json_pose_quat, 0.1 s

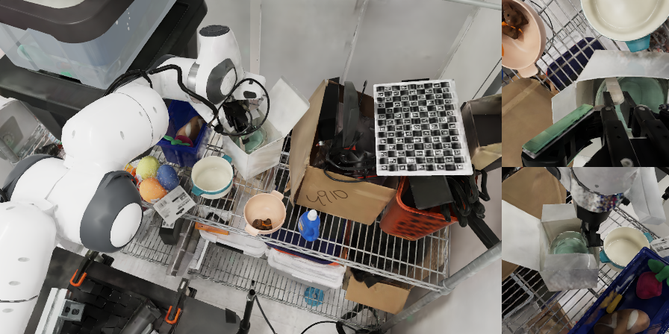R 777 -103 155, -5 -20 -98, 56 81 -20, 15. Camera 158 -366 1038, 51 20 -84, 37 -93 1
{"arm": {"position": [0.777, -0.103, 0.155], "rotation": [0.006, 0.292, 0.951, -0.105], "gripper": 0.015}}

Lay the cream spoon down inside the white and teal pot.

{"arm": {"position": [0.779, -0.095, 0.229], "rotation": [0.017, 0.289, 0.951, -0.110], "gripper": 0.000}}
